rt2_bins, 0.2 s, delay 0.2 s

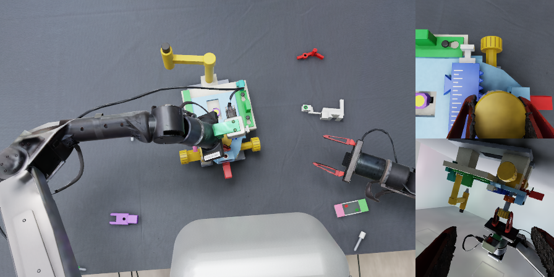R 345 -266 145, 47 86 -20, -87 40 -30, 63. L 392 -18 164, 4 -54 -84, -100 -7 0, 38. Camera 169 47 1035, 26 -3 -97, -10 -99 0

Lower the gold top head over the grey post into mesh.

0 128 128 128 128 128 128 93 126 128 128 128 128 117 167
